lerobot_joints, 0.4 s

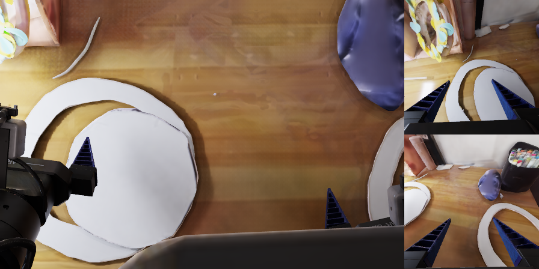R joints 47 -22 14 -142 -7 29 -88, 245 -218 107, 81 13 -57, 17 -99 1, 103. L joints 25 12 -6 -133 15 48 96, 338 206 91, 78 -16 -61, -19 -98 2, 103. Camera 135 8 876, 24 -1 -97, -6 -100 0
{"right_j1.pos": 47.4, "right_j2.pos": -21.7, "right_j3.pos": 13.9, "right_j4.pos": -142.3, "right_j5.pos": -6.7, "right_j6.pos": 29.4, "right_j7.pos": -88.0, "right_grip.pos": 100, "left_j1.pos": 24.8, "left_j2.pos": 12.1, "left_j3.pos": -6.3, "left_j4.pos": -133.0, "left_j5.pos": 14.8, "left_j6.pos": 47.7, "left_j7.pos": 95.7, "left_grip.pos": 100}

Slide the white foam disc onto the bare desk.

{"right_j1.pos": 47.4, "right_j2.pos": -21.7, "right_j3.pos": 13.9, "right_j4.pos": -142.3, "right_j5.pos": -6.7, "right_j6.pos": 29.4, "right_j7.pos": -88.0, "right_grip.pos": 100, "left_j1.pos": 20.9, "left_j2.pos": 24.6, "left_j3.pos": -7.0, "left_j4.pos": -135.4, "left_j5.pos": 22.9, "left_j6.pos": 59.6, "left_j7.pos": 93.6, "left_grip.pos": 100}
